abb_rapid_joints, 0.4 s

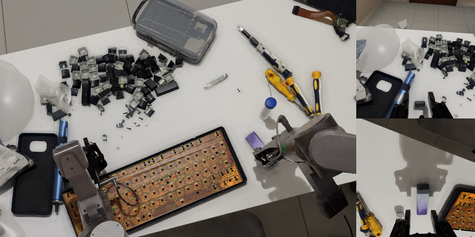R joints 47 71 -76 -131 -60 -44 60, 292 -200 49, 26 10 -96, -34 94 1, 36. L joints 15 26 39 -122 -36 22 61, 381 170 50, 85 13 -52, 15 -99 1, 33. Camera 113 31 1076, 26 -7 -96, -25 -97 0
T_ROB_R: MoveAbsJ [47.4,70.6,-75.9,-131.0,-59.8,-43.9,60.4], vmax, fine, tool0;
T_ROB_R: g_MoveTo 35.7;
T_ROB_L: MoveAbsJ [15.1,26.3,39.3,-122.4,-36.4,21.7,60.6], vmax, fine, tool0;
T_ROB_L: g_MoveTo 33.4;

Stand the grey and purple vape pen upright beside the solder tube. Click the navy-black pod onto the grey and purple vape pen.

T_ROB_R: MoveAbsJ [46.7,70.1,-76.6,-131.6,-61.6,-43.7,60.7], vmax, fine, tool0;
T_ROB_R: g_MoveTo 36.6;
T_ROB_L: MoveAbsJ [16.0,25.3,38.4,-122.3,-35.2,22.3,59.4], vmax, fine, tool0;
T_ROB_L: g_MoveTo 34.1;
